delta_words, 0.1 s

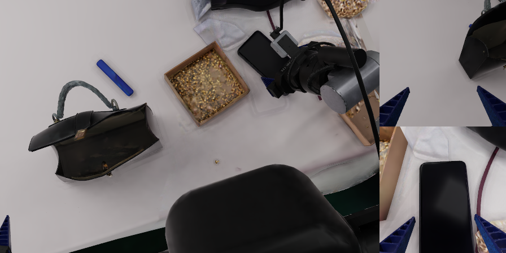R 209 1076 325, -41 82 39, 69 0 72, 90. L -401 898 -29, 8 59 81, 100 -2 -9, 103. Camera 1096, 0 99 16, 100 0 0

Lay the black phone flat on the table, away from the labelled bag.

R left 2 down 6 away 2 tipaway 0 close 2
